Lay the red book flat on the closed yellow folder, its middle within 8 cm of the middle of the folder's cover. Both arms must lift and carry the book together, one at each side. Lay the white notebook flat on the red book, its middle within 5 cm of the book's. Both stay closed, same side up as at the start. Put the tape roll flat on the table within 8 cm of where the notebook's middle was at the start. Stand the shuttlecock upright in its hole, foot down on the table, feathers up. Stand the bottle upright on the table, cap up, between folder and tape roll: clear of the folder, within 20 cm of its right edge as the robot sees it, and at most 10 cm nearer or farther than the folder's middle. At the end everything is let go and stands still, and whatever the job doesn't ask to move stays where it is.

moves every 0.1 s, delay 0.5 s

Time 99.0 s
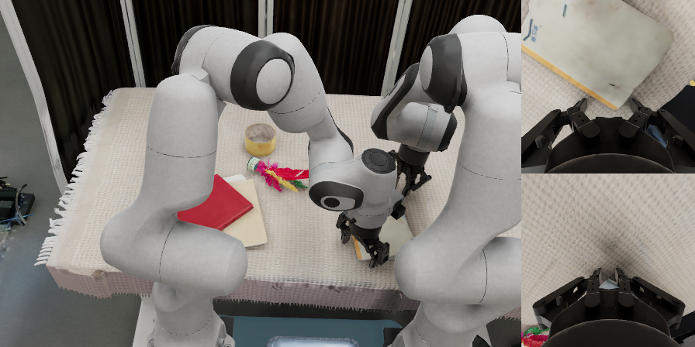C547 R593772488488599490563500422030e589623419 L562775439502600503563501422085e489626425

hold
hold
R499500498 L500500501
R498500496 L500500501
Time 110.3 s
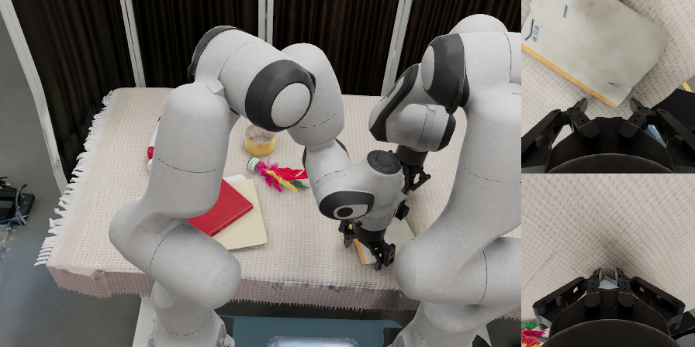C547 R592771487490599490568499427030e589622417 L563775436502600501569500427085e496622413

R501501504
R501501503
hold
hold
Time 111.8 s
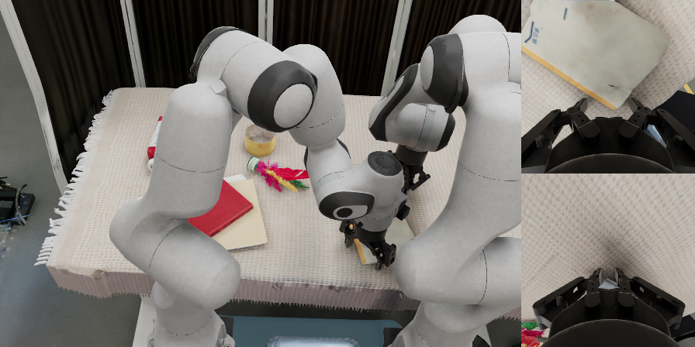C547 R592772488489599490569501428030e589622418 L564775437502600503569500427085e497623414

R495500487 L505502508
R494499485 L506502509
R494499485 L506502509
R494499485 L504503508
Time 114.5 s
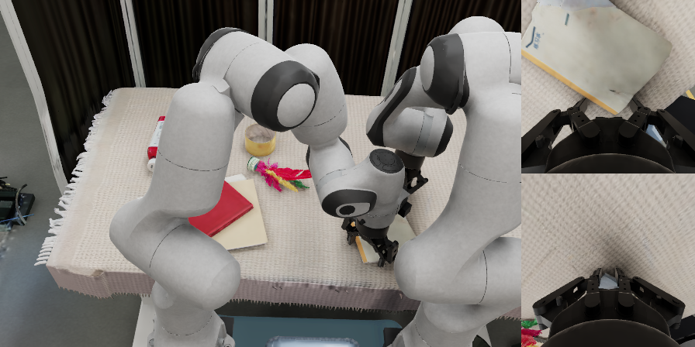C547 R590772486489599492569502428030e589621416 L566775439503600503569500428085e498624415

R502472489496500499500 L499460511
R502478488496500499500 L499464511
R502485487495500499500 L497471510
R501493487495500499500 L497481508
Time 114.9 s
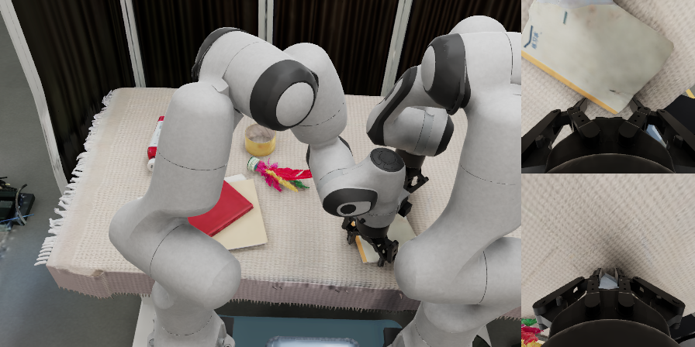C547 R590770485489599492569502428030e589620414 L565775439502600502569500428085e497623415

R501499488494500499500 L496489508
R500501488494500499500 L497490508
R501501489495500499500 L497490508
R501500489495499499500 L498490509
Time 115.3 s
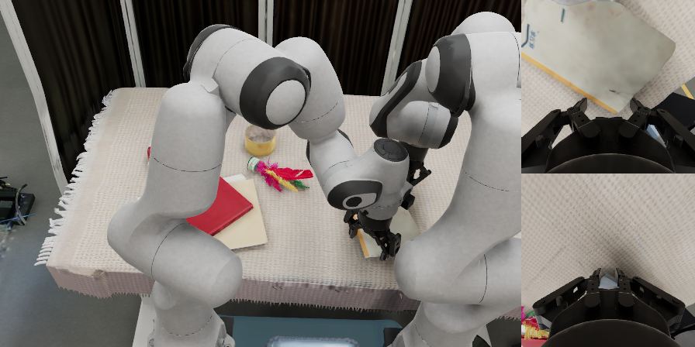C547 R591764486488599494569503427030e589618411 L566769440501600501569500428085e494621413

R501500490495499499500 L498490509
R501500490495499499500 L498489509
R501500490495499499500 L498489509
R501500490495500499500 L499489509
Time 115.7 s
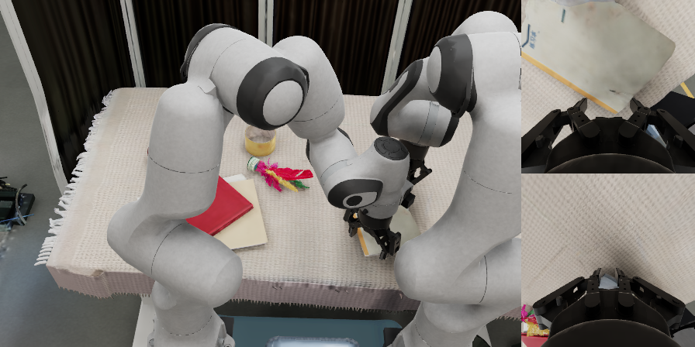C547 R590763486488599493568503427030e589617410 L565768439501600502569500427085e494620412

R501500491495500499500 L499489510
R501500491495500499500 L499489510
R501500491496499500500 L499489510
R501500491496499500500 L499489510
R501500491496499500500 L499489510
R501500491496499500500 L499489510
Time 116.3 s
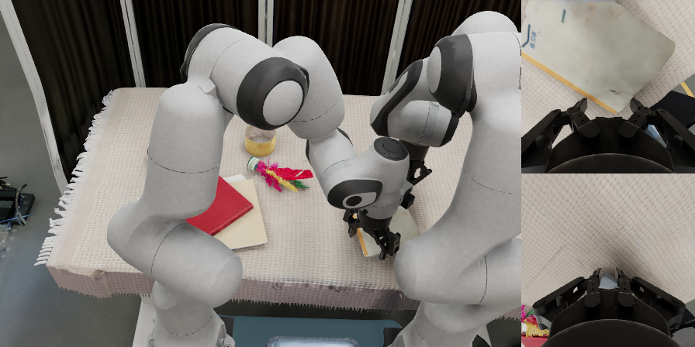C547 R591764486489599493568502427030e589617410 L565768439501600501568500427085e494620412

R501500491496499500500 L499489510
R501500491496499500500 L499489510
R501500491496499500500 L499489510
R497494492496500500500 L496480512501500499500
R493487493496502500500 L493472513501502499500
R489475495496504500500 L483461519502504499500
R485465496495505500500 L475453524503506500500
R480461497495507499500 L468450528503507500500
R477461497495508499500 L465450529504508499500
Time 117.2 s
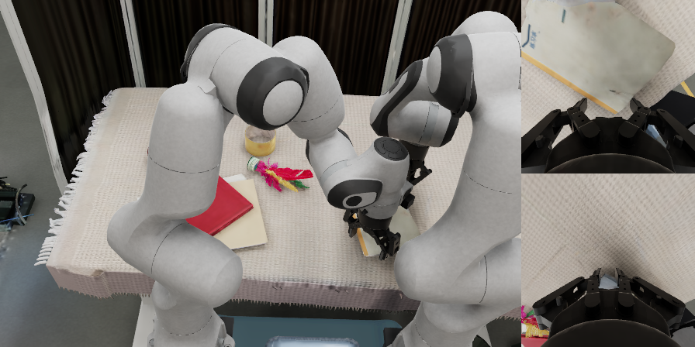C547 R591764485489599493568502427030e589617409 L565768439501600501568500427085e493620411

R473469495495509499500 L460456528504509499500
R470476493495510500500 L457463526504510498500
R476486490495507500500 L467472520503508498500
R473492489495507500500 L466478519503508498500
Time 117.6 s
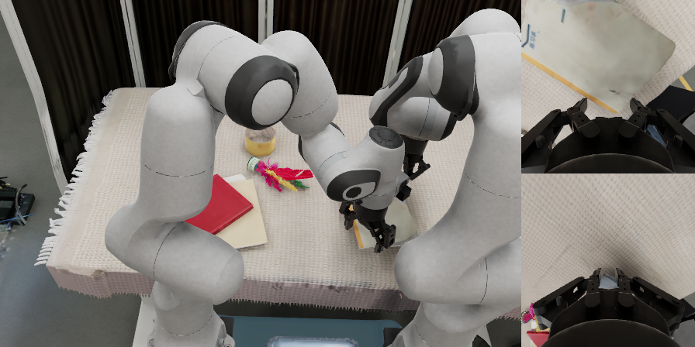C547 R588757487489599493564502423030e588615406 L560761442500600500564500423085e488616407

R469496489495509501500 L463483520503509498500
R470498490495508501500 L466486519503508498500
R465498491496509501500 L462487520503508497500
R462498493496510501500 L460487521503509497500
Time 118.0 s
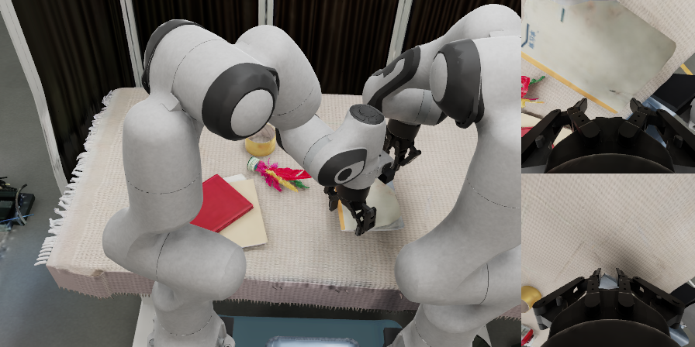C547 R581748490488599495556503417030e587613401 L549753448500600500556500417085e481611397

R465498494497509501500 L466487520503508497500
R462498496497509501500 L464487521503508497500
R459498497498510501500 L463487522504508496500
R462498498498509502500 L469487520504507496500
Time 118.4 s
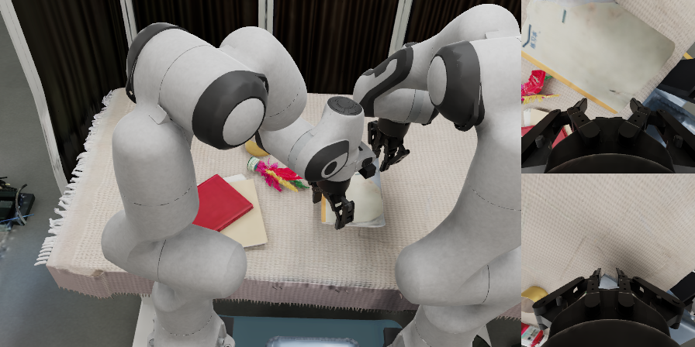C547 R573748489488599494548501412030e585613400 L536751451499600500546500411085e477610391

R459499499498510502500 L467488520504508496500
R457499500498510501500 L466488520504508497500
R459500501499509501500 L471489518504507497500
R455500501499509501500 L468490517504507497500
